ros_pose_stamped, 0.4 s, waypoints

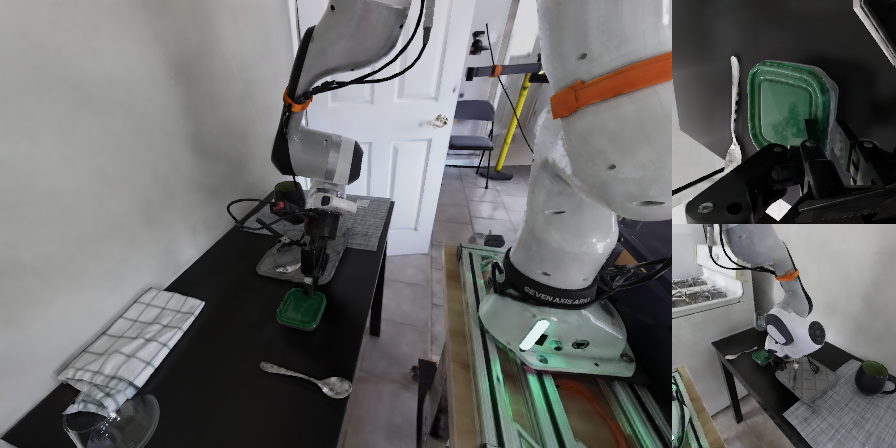R 411 38 43, -1 70 -72, 2 -72 -70, 14. Camera 212 417 479, 28 -80 -54, -95 -30 -4
pose: {position: {x: 0.4114, y: 0.0377, z: 0.0432}, orientation: {x: -0.927, y: -0.010, z: 0.002, w: 0.375}}
gripper: {position: 0.0143}

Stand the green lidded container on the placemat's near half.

pose: {position: {x: 0.3994, y: -0.1232, z: 0.1010}, orientation: {x: -0.925, y: 0.081, z: -0.030, w: 0.370}}
gripper: {position: 0.0004}
